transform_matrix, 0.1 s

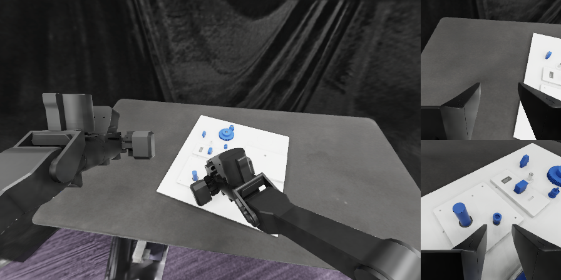R 407 53 60, 62 46 -63, 60 -80 0, 27. L 408 283 194, 75 6 -66, 8 -100 0, 43. Camera 131 31 555, 63 7 -77, 10 -99 -1
right matrix: 0.508 0.596 0.622 0.407 0.376 -0.803 0.462 0.053 0.775 -0.001 -0.632 0.060; gripper: 0.027
left matrix: 0.658 0.078 0.749 0.408 0.052 -0.997 0.058 0.283 0.751 0.001 -0.660 0.194; gripper: 0.043

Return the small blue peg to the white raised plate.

right matrix: 0.505 0.596 0.625 0.408 0.376 -0.803 0.462 0.054 0.777 0.002 -0.629 0.061
left matrix: 0.659 0.078 0.749 0.408 0.052 -0.997 0.058 0.283 0.751 0.001 -0.661 0.193
